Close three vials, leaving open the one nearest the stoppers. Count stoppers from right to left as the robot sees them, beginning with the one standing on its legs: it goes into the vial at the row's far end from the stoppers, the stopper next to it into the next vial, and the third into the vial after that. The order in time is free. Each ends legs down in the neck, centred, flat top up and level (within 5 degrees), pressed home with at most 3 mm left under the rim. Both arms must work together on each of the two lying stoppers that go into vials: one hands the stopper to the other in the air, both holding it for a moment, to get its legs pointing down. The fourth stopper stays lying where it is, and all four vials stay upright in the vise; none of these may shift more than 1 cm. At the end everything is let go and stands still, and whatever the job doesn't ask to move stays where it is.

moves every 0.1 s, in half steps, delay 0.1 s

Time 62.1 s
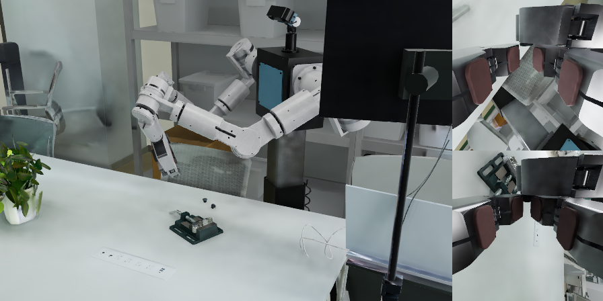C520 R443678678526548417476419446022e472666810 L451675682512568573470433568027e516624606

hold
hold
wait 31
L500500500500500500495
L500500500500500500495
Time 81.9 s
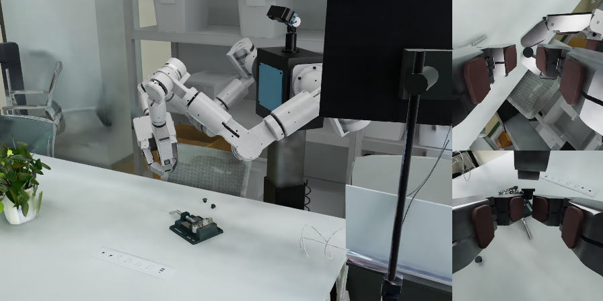C520 R444679680528553420404514475017e469663808 L443668675496577564472438573039e518625605

hold
L499500502498500499500
L499498504496500500500
hold
L499500504496500499500
L499500504494500498500
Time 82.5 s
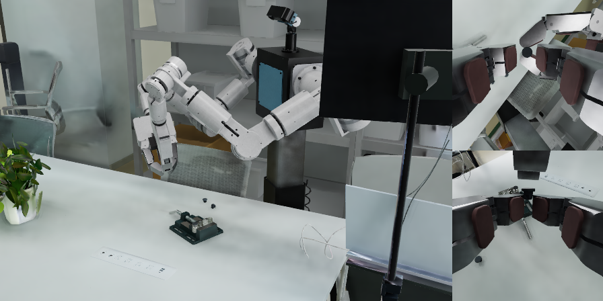C520 R444679680528553420404514475017e468663808 L443668676496579562472440575039e517625605

hold
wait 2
L499502502
L500504504
hold
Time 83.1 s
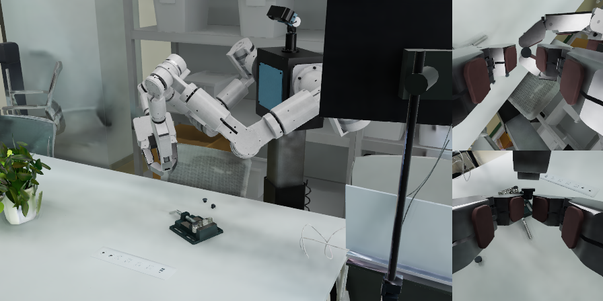C520 R444679680528553420404514475017e468663808 L443668676496580560472441576039e516624606

L499504502
L499504502
L501504503
L499504504
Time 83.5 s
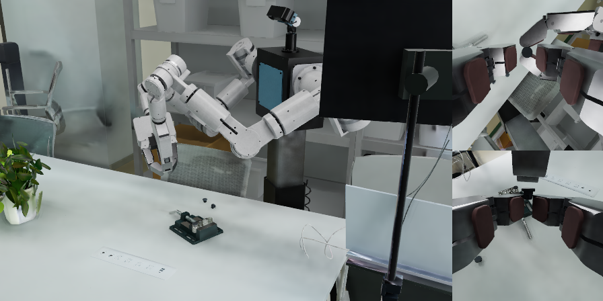C520 R444679680528553420404514475017e468663808 L443669676497580560472441576039e516624606

L499504502
L501502503
L500504504
L499504504
